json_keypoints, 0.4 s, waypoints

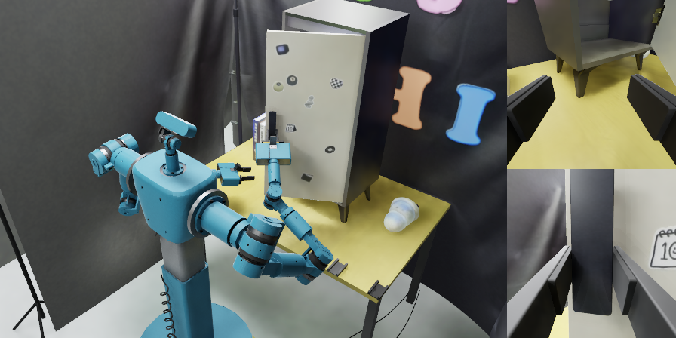R 526 -2 493, 69 64 34, 68 -73 0, 30. L 581 176 169, 82 -56 -15, -56 -83 0, 66. Base. Camera -769 -1067 1454, 61 55 -56, 67 -74 0
{"right": {"points": [443.3, -79.1, 452.1, 509.0, 16.0, 492.7, 543.2, -20.8, 492.7]}, "left": {"points": [483.0, 242.4, 187.6, 556.9, 140.1, 169.3, 605.3, 211.4, 169.1]}, "base": [0.0, 0.0, 0.000]}

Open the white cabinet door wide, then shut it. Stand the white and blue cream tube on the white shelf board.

{"right": {"points": [524.8, 10.4, 452.1, 619.8, 76.0, 492.9, 638.3, 31.5, 492.9]}, "left": {"points": [482.9, 242.3, 187.5, 556.8, 139.9, 169.3, 605.4, 211.7, 169.2]}}
